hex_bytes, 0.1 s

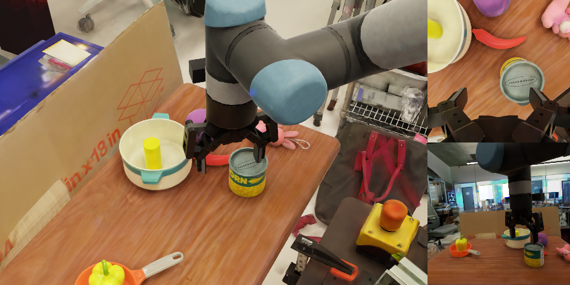R 26 654 595, 0 100 0, 97 0 26, 85. Camera 730, 0 72 70, 100 0 0

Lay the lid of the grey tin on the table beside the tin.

7FD7FC800800800800001
